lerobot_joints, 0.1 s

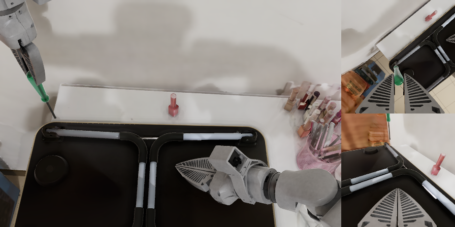R joints -81 -52 -25 -133 24 -37 23, 374 21 25, 35 72 -61, 90 -44 0, 0. L joints -64 40 145 -87 -78 71 -49, 473 332 239, -11 -1 -99, -62 -78 7, 23. Camera 38 26 856, 50 3 -86, 6 -100 0
{"right_j1.pos": -81.1, "right_j2.pos": -51.8, "right_j3.pos": -25.1, "right_j4.pos": -132.5, "right_j5.pos": 24.3, "right_j6.pos": -37.2, "right_j7.pos": 22.7, "right_grip.pos": 0, "left_j1.pos": -63.8, "left_j2.pos": 40.4, "left_j3.pos": 144.8, "left_j4.pos": -87.2, "left_j5.pos": -77.7, "left_j6.pos": 71.1, "left_j7.pos": -48.8, "left_grip.pos": 19}

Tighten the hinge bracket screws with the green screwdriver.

{"right_j1.pos": -81.0, "right_j2.pos": -51.7, "right_j3.pos": -25.3, "right_j4.pos": -132.5, "right_j5.pos": 24.3, "right_j6.pos": -37.7, "right_j7.pos": 22.7, "right_grip.pos": 0, "left_j1.pos": -61.3, "left_j2.pos": 39.6, "left_j3.pos": 143.3, "left_j4.pos": -79.1, "left_j5.pos": -98.5, "left_j6.pos": 79.7, "left_j7.pos": -30.9, "left_grip.pos": 0}
